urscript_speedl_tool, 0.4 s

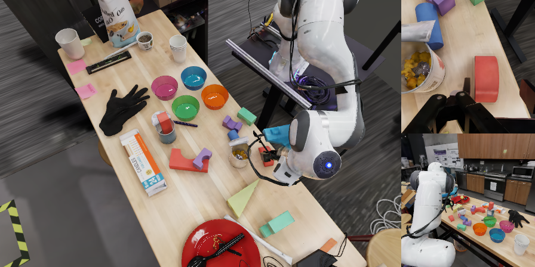R 262 872 373, -10 88 47, 98 1 19, 62. Camera 962, -1 89 46, 100 1 0

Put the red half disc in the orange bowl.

speedl(in_tool([0.000, 0.001, 0.003, -0.01, -0.01, 0.00]), a=5)
rq_move(76)
